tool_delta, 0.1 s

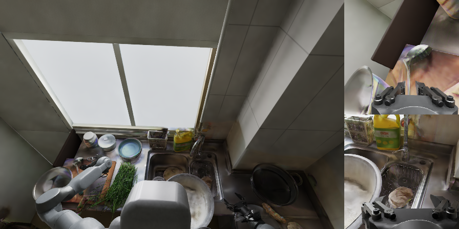R 406 1132 344, -28 59 76, 94 -2 35, 89. L -644 1222 562, -81 55 19, 57 69 44, 23. Camera 1542, 2 73 68, 100 -3 0

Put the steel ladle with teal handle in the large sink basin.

L500498502500500500499
